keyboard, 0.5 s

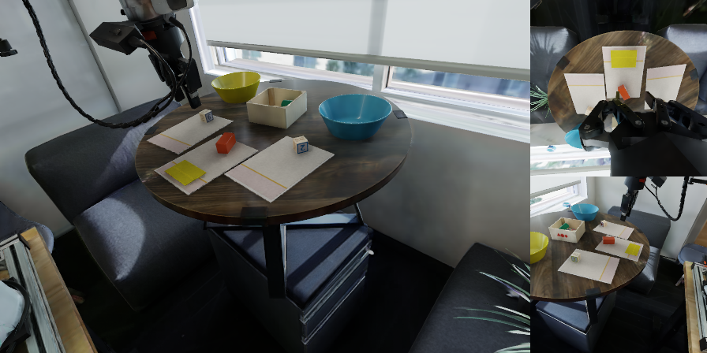R -195 219 592, 7 99 10, -70 -2 71, 60. Camera 382, -7 60 80, 99 11 0

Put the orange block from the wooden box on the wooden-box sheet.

> d1
